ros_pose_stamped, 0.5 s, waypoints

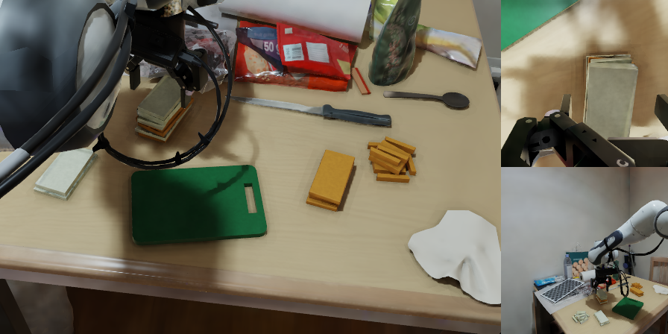R 740 -57 70, -2 1 -100, 32 95 0, 83. Camera 22 -199 743, 66 -1 -75, 7 -99 8
pose: {position: {x: 0.7403, y: -0.0567, z: 0.0698}, orientation: {x: -0.160, y: -0.987, z: -0.004, w: 0.012}}
gripper: {position: 0.0826}

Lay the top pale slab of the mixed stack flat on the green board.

pose: {position: {x: 0.7518, y: -0.0615, z: 0.0661}, orientation: {x: -0.171, y: -0.985, z: 0.000, w: 0.000}}
gripper: {position: 0.0824}
